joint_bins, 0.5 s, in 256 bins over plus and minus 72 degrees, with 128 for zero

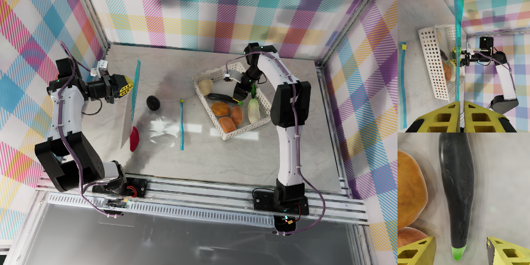R joints 16 137 124 -73 -19 -63, 448 -121 62, -3 33 -94, 98 -17 -10, 46. L joints 26 71 59 -49 71 -22, 294 274 257, 55 -78 -29, 6 -31 95, 3. Camera -185 3 860, 47 3 -88, 10 -100 2

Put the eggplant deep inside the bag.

129 129 123 134 128 129 114 128 128 128 128 128 128 0
